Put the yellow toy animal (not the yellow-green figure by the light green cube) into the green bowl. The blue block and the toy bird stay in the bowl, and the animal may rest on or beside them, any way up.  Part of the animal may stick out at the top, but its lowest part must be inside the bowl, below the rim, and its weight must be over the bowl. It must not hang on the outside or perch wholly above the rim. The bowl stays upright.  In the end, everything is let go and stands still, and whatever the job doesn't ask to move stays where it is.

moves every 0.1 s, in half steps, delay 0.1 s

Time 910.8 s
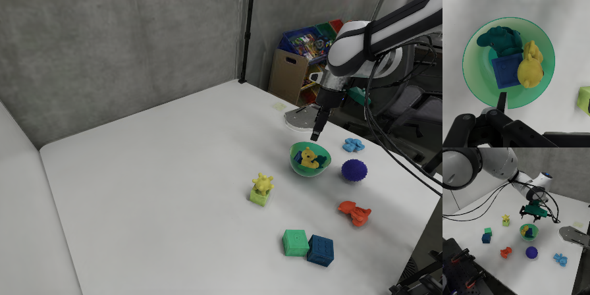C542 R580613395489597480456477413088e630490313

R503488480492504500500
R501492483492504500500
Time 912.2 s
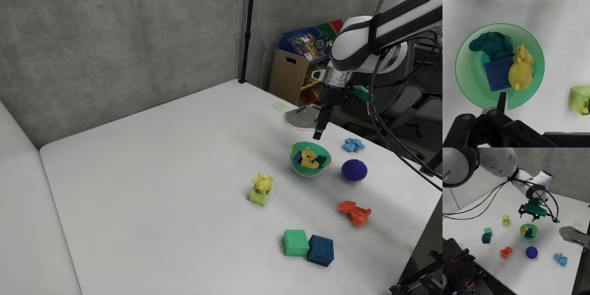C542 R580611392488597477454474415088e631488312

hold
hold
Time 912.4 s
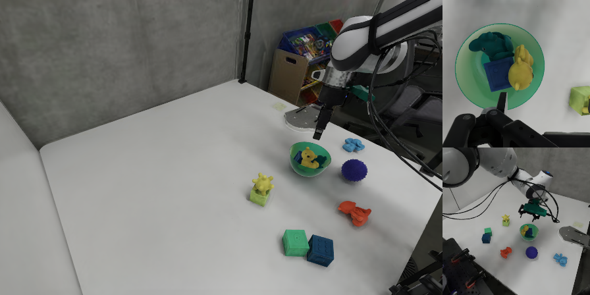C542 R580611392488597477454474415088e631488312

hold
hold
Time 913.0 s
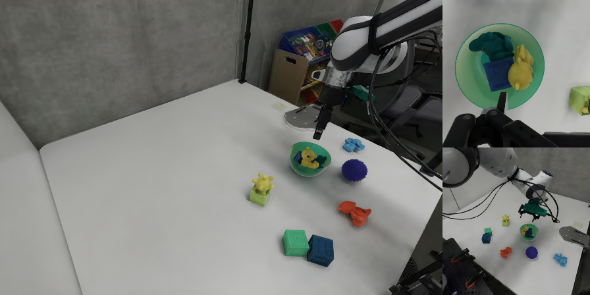C542 R580611392488597477454474415088e631488312

hold
hold
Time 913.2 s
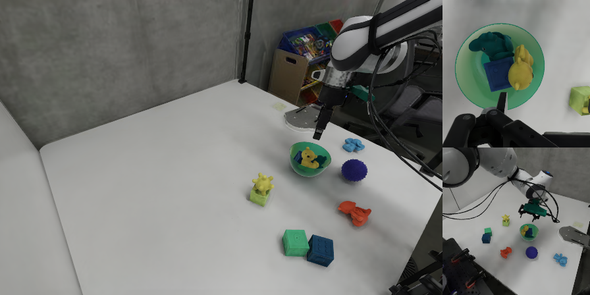C542 R580611392488597477454474415088e631488312

done
